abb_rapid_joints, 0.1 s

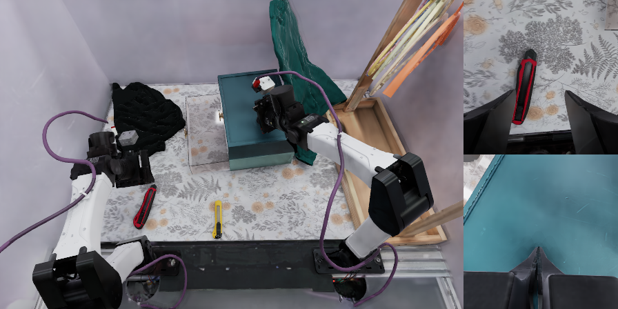R joints 32 95 73 -9 0 0, 412 -51 183, 73 44 -52, 53 -85 2, 0. L joints 12 62 48 -49 13 4, 231 322 121, 49 -12 -86, 5 -98 16, 56. Camera -129 21 853, 52 2 -85, -1 -100 -3
T_ROB_R: MoveAbsJ [31.8,95.3,72.6,-8.9,0.3,-0.2], vmax, fine, tool0;
T_ROB_R: g_MoveTo 0.0;
T_ROB_L: MoveAbsJ [12.3,61.9,48.2,-48.6,12.7,3.9], vmax, fine, tool0;
T_ROB_L: g_MoveTo 56.0;

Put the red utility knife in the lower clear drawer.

T_ROB_R: MoveAbsJ [31.9,96.3,71.6,-12.4,0.1,0.0], vmax, fine, tool0;
T_ROB_L: MoveAbsJ [15.2,56.4,43.0,-54.8,11.1,20.2], vmax, fine, tool0;
T_ROB_L: g_MoveTo 56.5;
